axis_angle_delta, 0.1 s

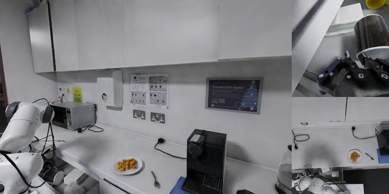R 309 400 -148, 42 -63 -66, -90 -37 -22, 30. Camera -102 -773 562, 80 58 -14, 58 -81 -1

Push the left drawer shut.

position: -1.4 2.3 2.9; rotation: -0.86 0.49 -0.17 1.0; gripper: 3.0
